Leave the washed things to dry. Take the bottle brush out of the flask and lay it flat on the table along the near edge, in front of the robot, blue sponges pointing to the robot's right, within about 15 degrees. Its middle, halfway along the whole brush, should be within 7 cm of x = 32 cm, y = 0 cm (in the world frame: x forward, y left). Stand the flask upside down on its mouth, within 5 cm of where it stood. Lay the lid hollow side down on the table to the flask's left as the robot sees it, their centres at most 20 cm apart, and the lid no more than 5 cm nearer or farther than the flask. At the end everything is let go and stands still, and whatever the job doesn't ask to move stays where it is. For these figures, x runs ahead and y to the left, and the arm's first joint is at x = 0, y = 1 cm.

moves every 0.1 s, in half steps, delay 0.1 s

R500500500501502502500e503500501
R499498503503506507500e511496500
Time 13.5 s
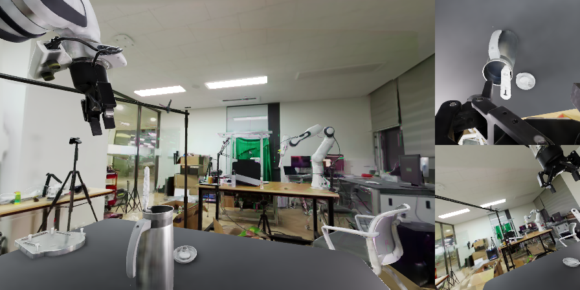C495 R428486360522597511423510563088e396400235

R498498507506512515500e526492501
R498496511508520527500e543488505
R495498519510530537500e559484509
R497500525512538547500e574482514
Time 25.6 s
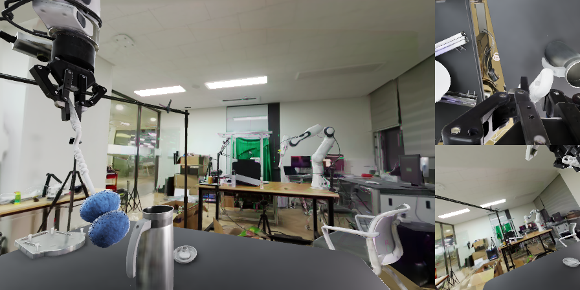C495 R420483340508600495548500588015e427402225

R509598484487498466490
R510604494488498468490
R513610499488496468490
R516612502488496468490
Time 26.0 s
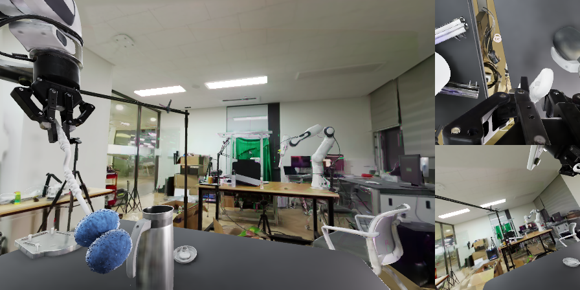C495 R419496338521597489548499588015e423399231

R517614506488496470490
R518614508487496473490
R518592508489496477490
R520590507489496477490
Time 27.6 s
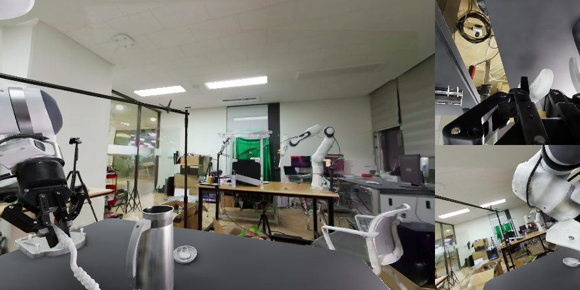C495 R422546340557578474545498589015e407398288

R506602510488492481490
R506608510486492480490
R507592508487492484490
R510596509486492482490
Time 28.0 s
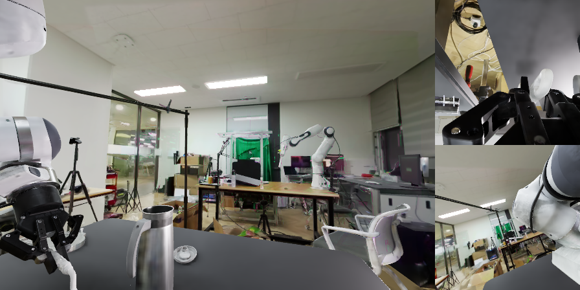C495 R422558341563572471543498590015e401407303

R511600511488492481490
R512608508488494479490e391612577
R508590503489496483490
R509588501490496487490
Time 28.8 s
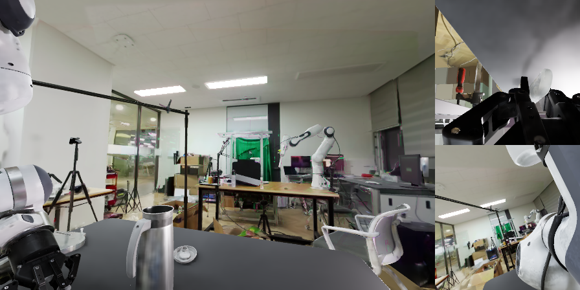C495 R423579344574560468542497591015e379429317

R508552493493494498490
R509544490492496501490e452550499
R511538489492498501490e455544496
R513534489492498501490
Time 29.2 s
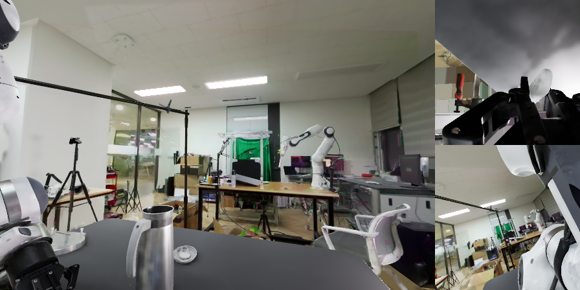C495 R423584344574559469541496591015e373435317

R511534489492496501490
R510536487491496504490e461542494
R510532487491496504490e460540490
R511526489491496504490
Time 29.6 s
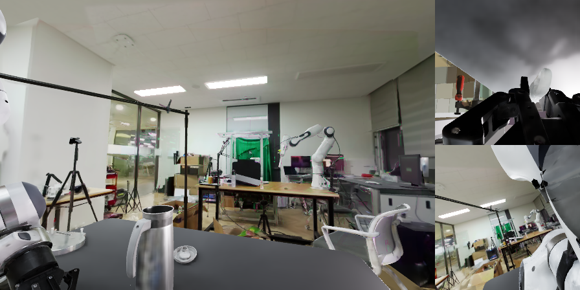C495 R423586344574559468542496591015e368438316

R511524489493496503490
R513522489493496503490
R513520489493496505490
R513520489491498506490
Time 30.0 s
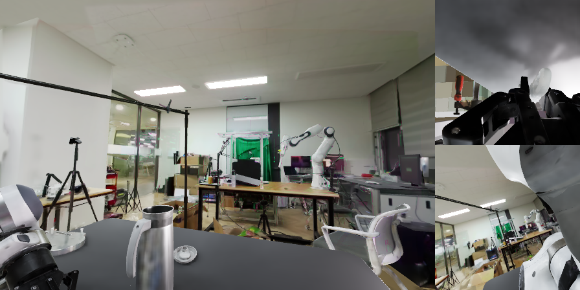C495 R423587344575558469540497592015e365441314

R510518487493498505490
R508512488
R505508492
R502504493
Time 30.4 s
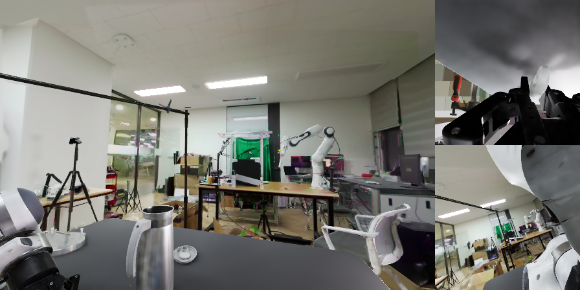C495 R424589343575558469539500592015e364442315

R500500494
R498498494
R495498493
R495498493
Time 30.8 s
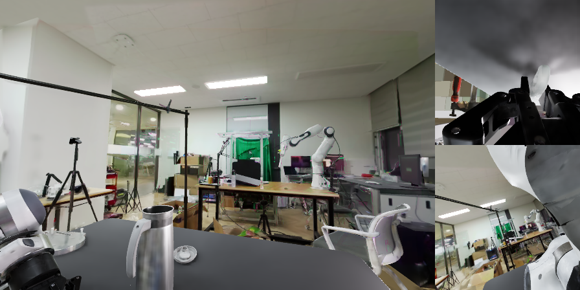C495 R425589343575558468539500592015e365442315

R496498495
R496496495
R497496497
R497496499
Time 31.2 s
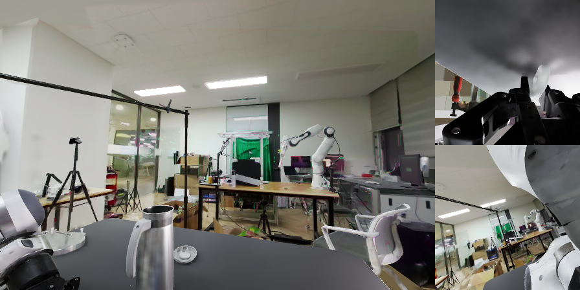C495 R424589343575558468539500592015e365442315

R497496499
R497496499
R498496501
R498496501
hold
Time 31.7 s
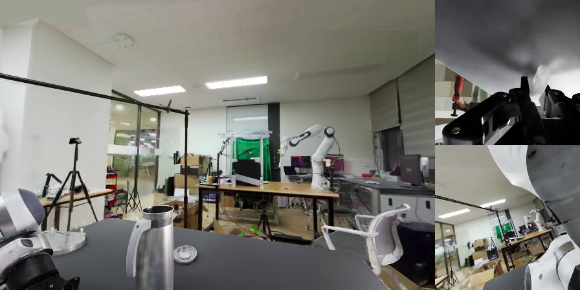C495 R424589342574559468539500592015e365442315

R498498501502500499525
R498500501501500497525
R500500500499500498524
R503498501499500498515
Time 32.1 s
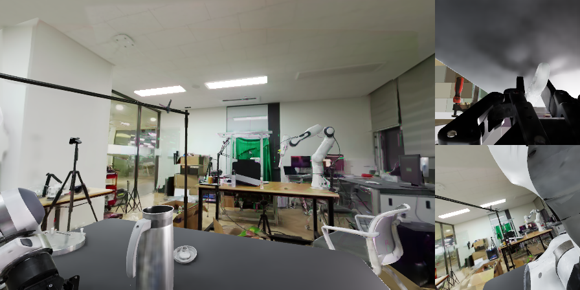C495 R424589342574559468540500592037e365441315

R504498500499500498505
R505498502
R505498502
R505498502
R503498501
R503498501
R503498501
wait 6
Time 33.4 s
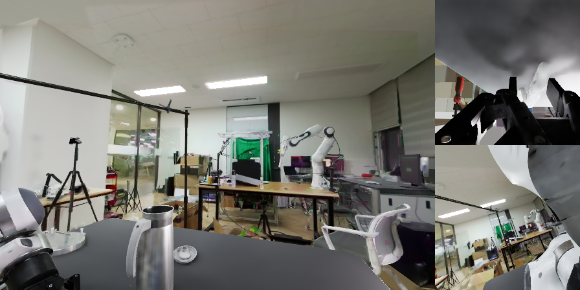C495 R424589342574559468540500592039e365441315

hold
hold
R493458509497500493522
R485416517495500487522
R496398538489500477524e475484465
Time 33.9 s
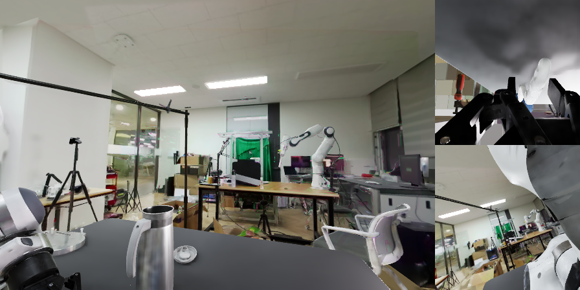C495 R425583343577554466541500591057e364440314

R507396557485500472514e468508474
R525410570480502465508
R539430573478504459500
R550446579476504456508
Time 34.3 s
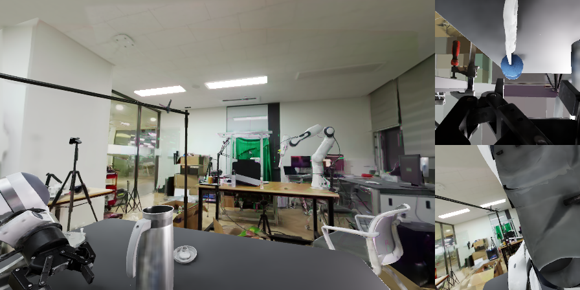C495 R427566352584536460543500590071e362443313

R559456584475504454505
R562460592473502453508e485646544
R561458596472500451505e497654548
R561456601471500449508
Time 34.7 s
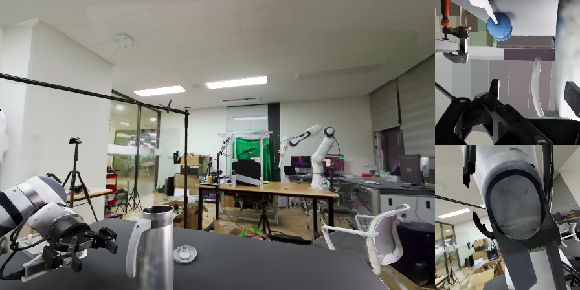C495 R436556362588511454547500588080e361457317

R559456602471500449500
R559458602472500451508
R559458602472500451500
R541478576478500466500
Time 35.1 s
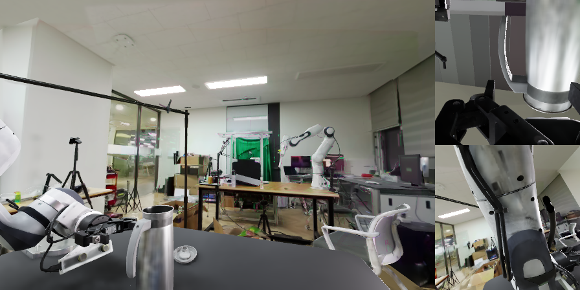C495 R443547373587486452548499588088e363472322

R523498553486498480500
R507512534490498491500
R499510524492496497500
R497508520494496500500
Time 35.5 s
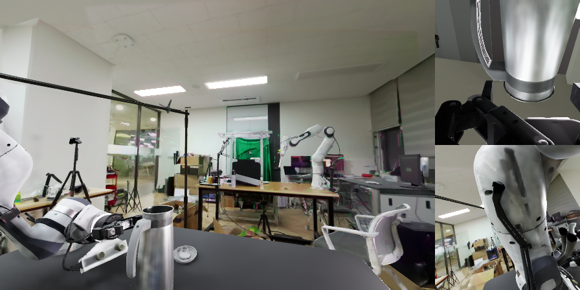C495 R446546377584476452549498587088e367482325

R501506519
R505506513
R507506506
R507506502
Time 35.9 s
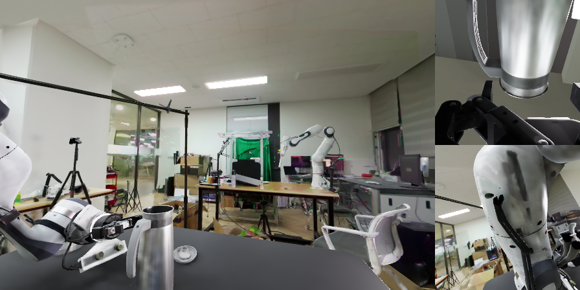C495 R446546379585475454548500588088e367483325

R504504500
hold
hold
hold
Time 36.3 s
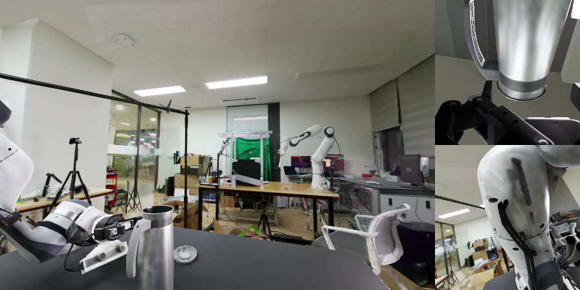C495 R446546379585475454547501588088e368484326

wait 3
R513500489
R525500482
R541500473
R554500468
R560500468
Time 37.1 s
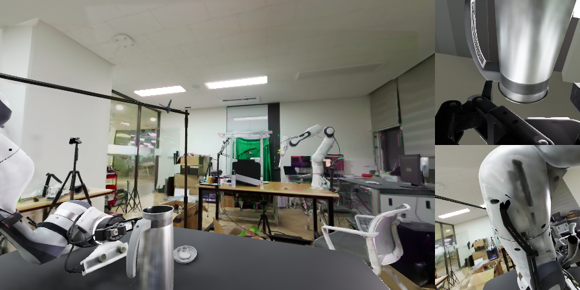C495 R450547377584473454549502587088e368484326

R560498468505498502500e503454507
R550496470506498504500e503450507
R541498473507498506500
R533500474507498508500
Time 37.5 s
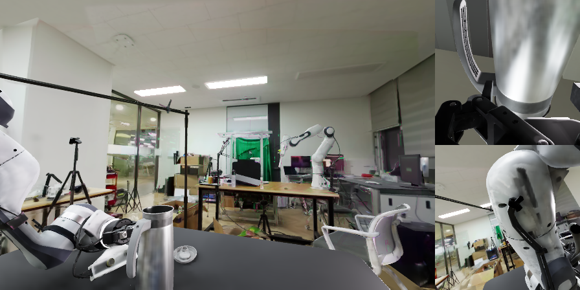C495 R457546374584471454549502587088e369483327

R529502476507498508500
R529502476507496508500
R529504476507496506500
R529504476507498506500
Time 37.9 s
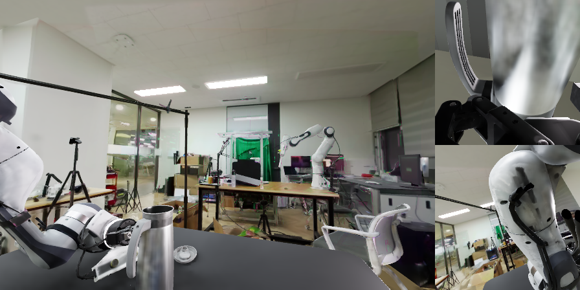C495 R460546372584472454548502587088e369481327

R527502476507498506500
R524502480507498506500
R524502480509498507500
R524502480509498507500e507458506
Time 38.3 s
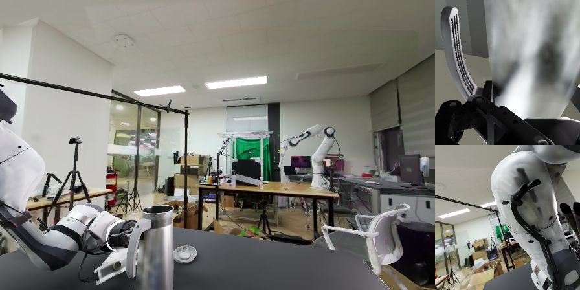C495 R463546370584471454548502587088e369480327

R525500482509498507500
R519500484507498506500
R514502486507498508500
R510504487507498508500
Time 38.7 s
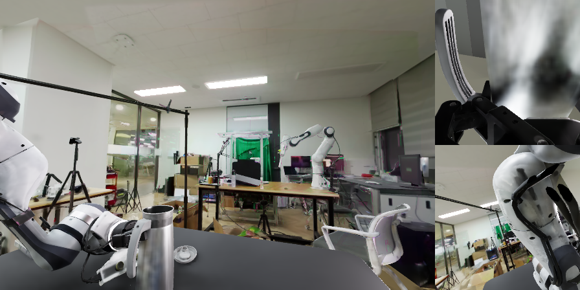C495 R465546370584472454549502587088e370479328

R508504488507498506500
R508504488507498506500
R508504488507498506500
R506502489507498506500
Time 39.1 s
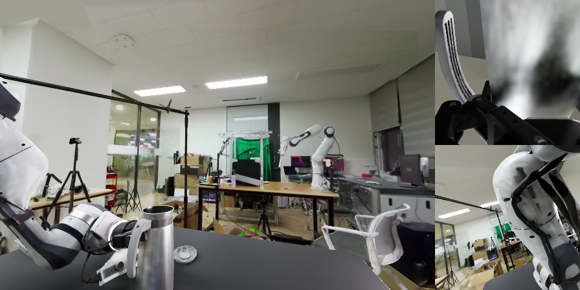C495 R465547369585473454548501588088e370477328

R505500490504500505500
R502498493
hold
hold
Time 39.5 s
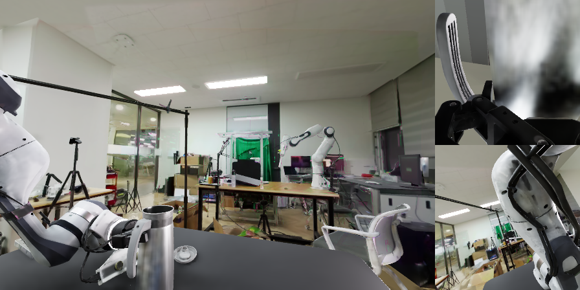C495 R466546368585476454548500588088e370475328

hold
hold
hold
hold
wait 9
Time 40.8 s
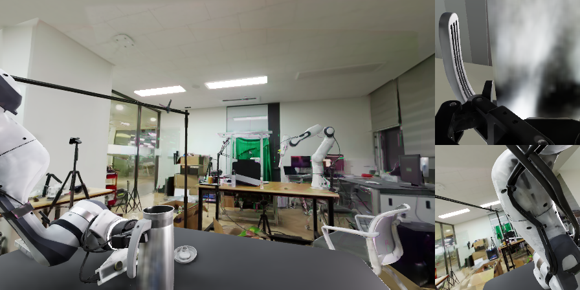C495 R466546368585476454548501588088e370474328

R500500504
R500500504
R500498504
R499498503502500499460
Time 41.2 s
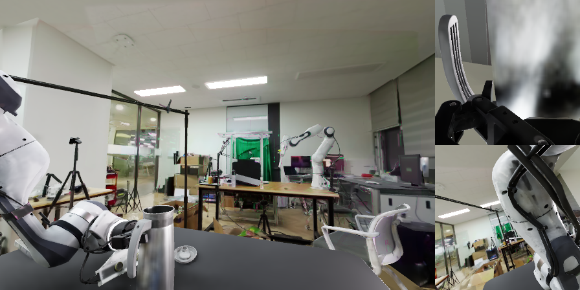C495 R466547368585475454547501588088e370475328

R499498503502500499460
R498498501500500500460
R497498499500500500460
R497498499500500500460
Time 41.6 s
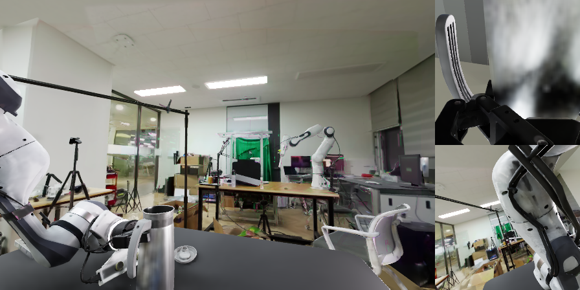C495 R466547368585476454547500588082e370475328

R497498499500500500460
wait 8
R497458499
R499418498
R500420496
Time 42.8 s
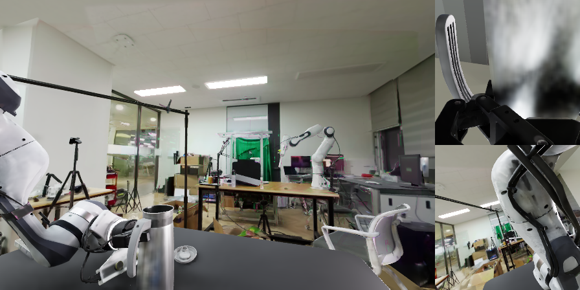C495 R466544369586475455547499588082e369474327

R501436491
R501460487
R504476488495502504490
R506480489494500502490
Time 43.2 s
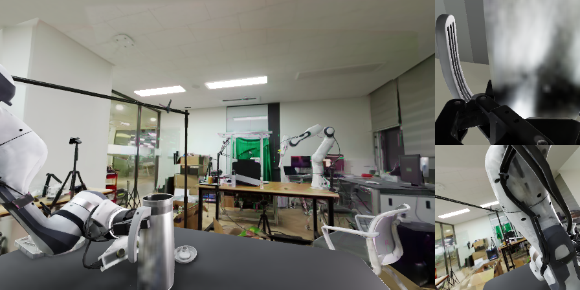C495 R465538369585476453548498588082e368470326

R505482492494500502490
R503486492
R500490496
R499496498
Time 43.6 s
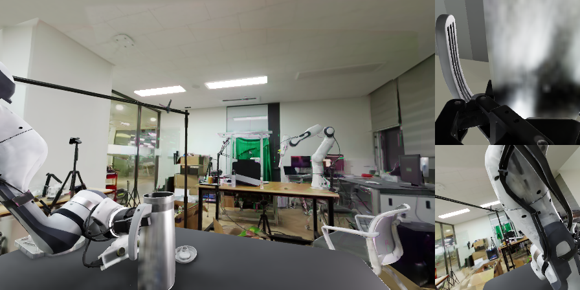C495 R466536368585475454548500588082e368468326

hold
hold
hold
R501504502
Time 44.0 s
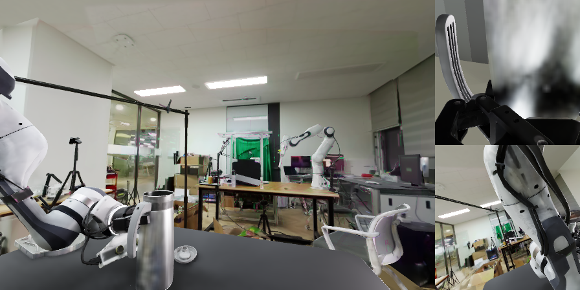C495 R466536368585476454548501588082e368467326

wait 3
R503502501485500506490
R503502501471500514490
R502502499460500520490
R500502496456502526490
